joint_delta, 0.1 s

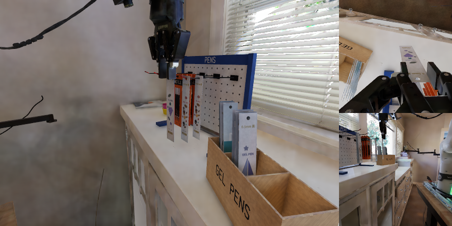R joints -17 -15 2 -115 -1 101 -6, 464 -131 243, -1 -1 -100, 15 99 -1, 33. Camera 163 -463 272, 66 70 -27, 73 -68 0

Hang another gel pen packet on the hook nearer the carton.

R501514507504506511537486
